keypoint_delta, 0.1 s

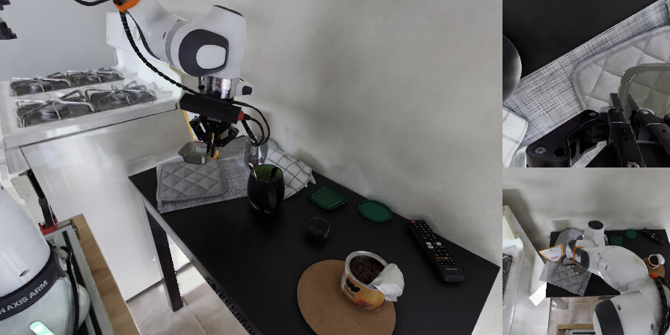R -110 362 654, -19 98 3, -96 -19 21, 10. Camera 507, 0 54 84, 100 0 0

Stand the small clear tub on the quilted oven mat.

R460551517489498504508501503
